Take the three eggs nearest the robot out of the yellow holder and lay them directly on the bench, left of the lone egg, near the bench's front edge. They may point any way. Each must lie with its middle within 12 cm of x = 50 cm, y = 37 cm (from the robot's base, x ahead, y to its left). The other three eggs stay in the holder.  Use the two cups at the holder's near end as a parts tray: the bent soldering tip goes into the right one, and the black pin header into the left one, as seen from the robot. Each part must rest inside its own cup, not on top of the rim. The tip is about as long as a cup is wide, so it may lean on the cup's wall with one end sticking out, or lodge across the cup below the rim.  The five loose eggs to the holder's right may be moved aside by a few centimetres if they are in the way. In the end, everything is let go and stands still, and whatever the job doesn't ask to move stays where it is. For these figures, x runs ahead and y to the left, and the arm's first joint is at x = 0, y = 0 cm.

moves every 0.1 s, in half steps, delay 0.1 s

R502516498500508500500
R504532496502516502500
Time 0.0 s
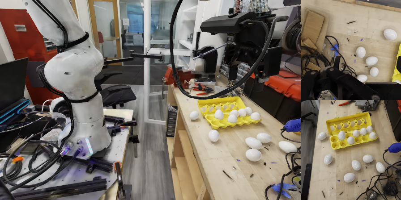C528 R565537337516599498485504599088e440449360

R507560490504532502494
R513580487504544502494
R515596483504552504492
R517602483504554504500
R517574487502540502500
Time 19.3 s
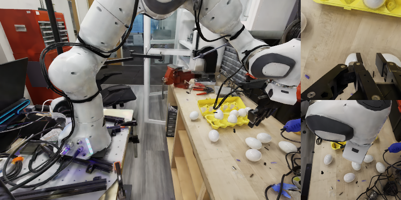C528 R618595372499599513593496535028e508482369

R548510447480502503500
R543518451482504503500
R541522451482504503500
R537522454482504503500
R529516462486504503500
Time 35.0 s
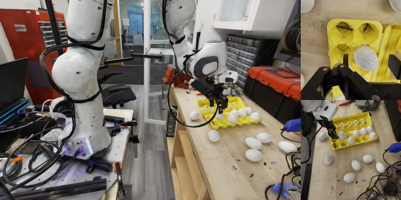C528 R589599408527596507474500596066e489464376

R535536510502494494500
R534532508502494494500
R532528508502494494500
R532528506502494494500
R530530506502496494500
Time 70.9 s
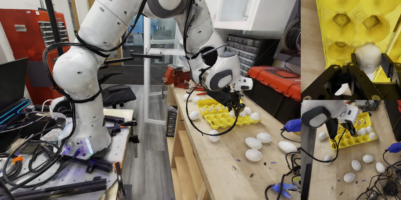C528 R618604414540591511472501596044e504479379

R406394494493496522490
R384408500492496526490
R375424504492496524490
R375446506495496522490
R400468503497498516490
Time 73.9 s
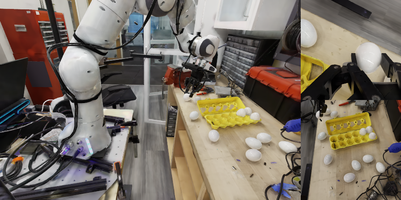C528 R561599449468593484456500590044e499479394

R513540519
R511534517
R509528513
R509526511
R509526509
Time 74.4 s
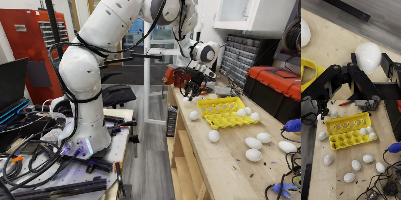C528 R560605450465592483456500590044e502484396

R511526511
R513528511
R515524511502502494521
R517518511502502494521
R519514513502502494521
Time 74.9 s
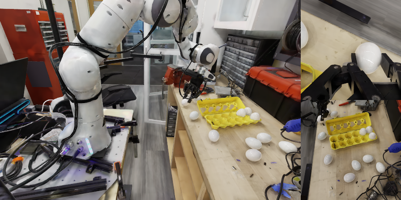C528 R560607450463591482456500590051e503486396

R519512513502502494513
R519512513502502494500
R517514513502502494500
R515514511502502494500
R509510509
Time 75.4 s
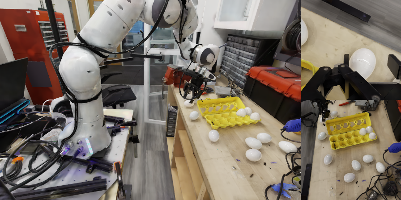C528 R562609451465592483457500590065e503486397

R504506506
R500500504
hold
hold
hold
hold
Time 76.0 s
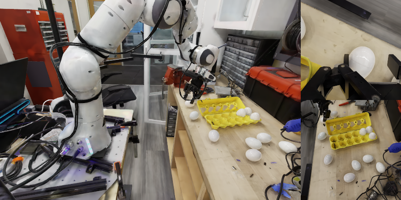C528 R562609451466593484457500590065e503487397

hold
hold
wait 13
R496484496
R494468496
R492444493505500490500
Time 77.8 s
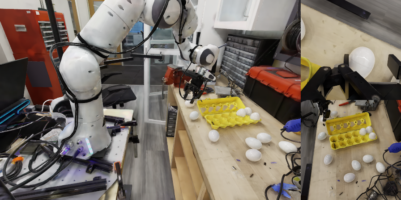C528 R562607451467593484457500590065e501483396

R489424491509500483500
R487404489514500471507
R483392485516500463507
R481386481519500461518
R477386478519500459512
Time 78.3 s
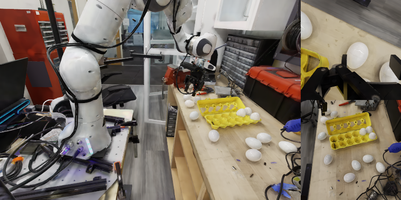C528 R563590452485599493457500590076e490470391

R477406480516500467516
R479426481514500473508
R485458485507498482506
R491482489505498490500
R496498496
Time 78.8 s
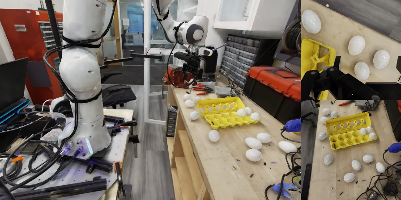C528 R560578450499600499457500590088e477459384

R502504500
R506504502
R506502504
R506502504
R506502504
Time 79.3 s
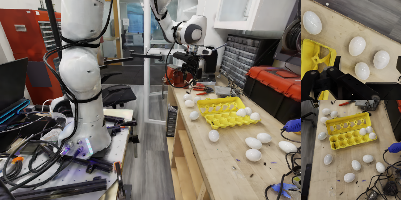C528 R560578450500600500457500590088e476459384

R504502502
R504502500
R504504500
R504504500
R504504500
R504502500
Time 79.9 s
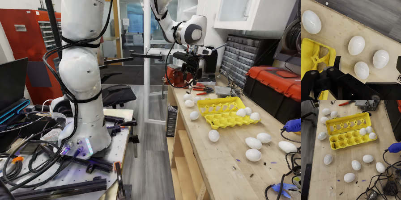C528 R560578450500600500457500590088e476459384

hold
hold
hold
hold
hold
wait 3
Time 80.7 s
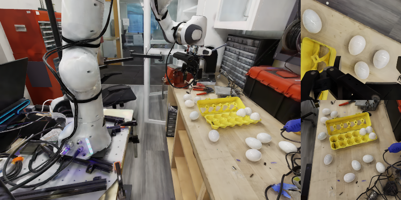C528 R560579450500600500457500590088e476459384

hold
hold
hold
hold
hold
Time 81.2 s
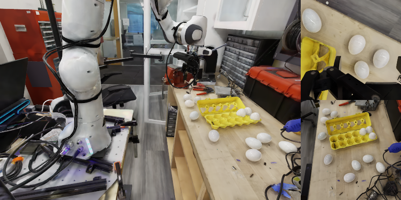C528 R560579450500600500457500590088e476459384

hold
hold
hold
hold
hold
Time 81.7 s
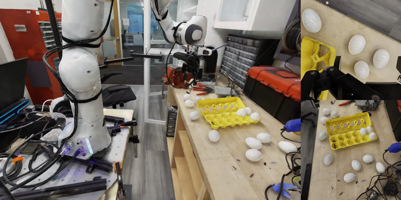C528 R560579450500600500457500590088e476459384

hold
hold
hold
hold
hold
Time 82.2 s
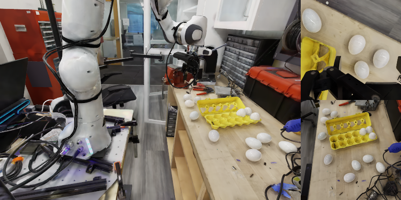C528 R560579450500600500457500590088e476459384

done
